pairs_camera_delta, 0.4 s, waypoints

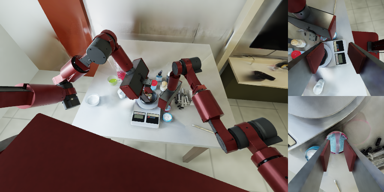R 133 53 792, 0 58 81, 59 -66 47, 25. L 19 -4 623, 47 62 62, -28 78 -56, 45. Base. Head 20 54. Camera 711, 1 -58 -81

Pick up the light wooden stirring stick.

R: position x=+12 y=-11 z=-29 rotation rx=+0.4 ry=+0.1 rz=-0.1 grip=-1 | L: position x=+0 y=+0 z=+0 grip=-1 | base forward=+0 left=+0 turn_left=+0.0 | head pan=-0.2 tilt=-0.1
